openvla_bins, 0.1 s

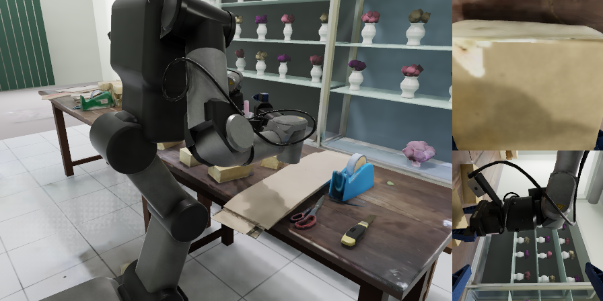R 96 -129 1118, -31 -34 89, 0 -93 -36, 101. L 47 -37 1458, 6 92 40, -58 -29 76, 86. Camera 514, 0 -93 -36

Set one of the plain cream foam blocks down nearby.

128 128 128 128 128 128 255 127 128 129 128 128 128 255
